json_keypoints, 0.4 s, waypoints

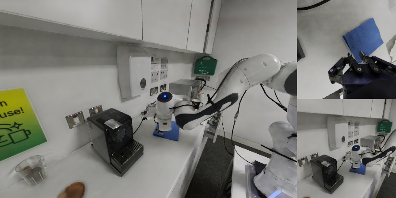R 592 191 79, 21 -38 -90, -15 -92 35, 35. Camera 287 705 545, 61 -71 -36, -76 -65 0
{"arm": {"points": [566.9, 236.1, 187.7, 595.9, 216.3, 69.7, 587.5, 165.3, 89.1]}}

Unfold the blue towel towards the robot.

{"arm": {"points": [593.9, 268.3, 167.3, 627.8, 246.0, 51.4, 643.1, 203.0, 75.7]}}
